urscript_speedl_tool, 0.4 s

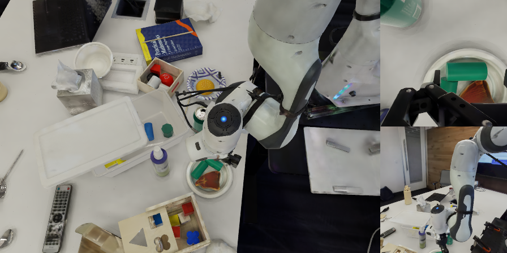R 87 825 308, 5 99 14, 87 3 -48, 80. Camera 894, 0 89 45, 100 0 0

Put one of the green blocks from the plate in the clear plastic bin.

speedl(in_tool([-0.001, 0.001, 0.043, 0.01, 0.03, -0.01]), a=5)
rq_move(24)
